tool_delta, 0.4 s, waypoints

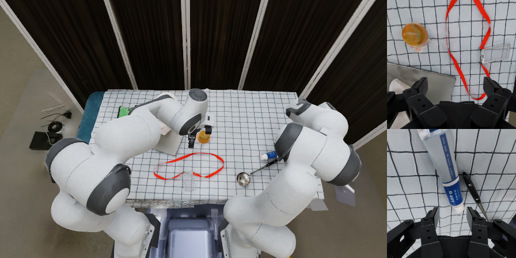R 457 1084 523, -44 89 -14, 1 -15 -99, 44. L -8 968 510, -8 100 -2, -7 -3 -100, 85. Camera 1184, 0 86 50, 100 0 0

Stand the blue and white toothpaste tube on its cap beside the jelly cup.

R509496501499486485501 L459524467502507500501
